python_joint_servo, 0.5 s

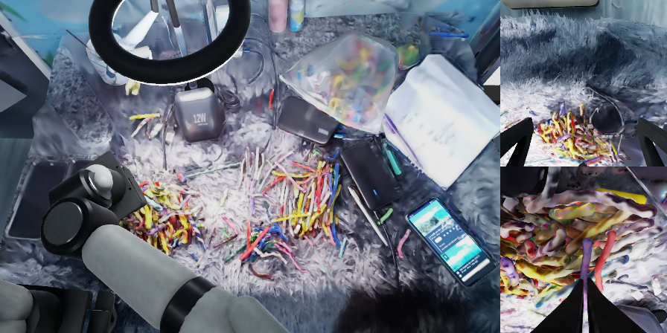R joints -42 -18 -62 -54 -57 26 -76, 506 164 67, 21 -6 -98, 80 58 14, 3. L joints -22 79 -28 -140 -34 -47 -77, 306 174 154, 3 -2 -100, 2 100 -2, 89. Camera 310 -79 683, 38 6 -92, 5 -100 -5
right.servo_j([-0.738, -0.312, -1.089, -0.946, -1.000, 0.461, -1.324])
right.gripper.move(0.003)
left.servo_j([-0.380, 1.374, -0.493, -2.444, -0.597, -0.824, -1.348])
left.gripper.move(0.089)

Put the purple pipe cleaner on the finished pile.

right.servo_j([-0.737, -0.312, -1.089, -0.945, -1.001, 0.460, -1.323])
right.gripper.move(0.018)
left.servo_j([-0.373, 1.377, -0.494, -2.452, -0.606, -0.818, -1.344])
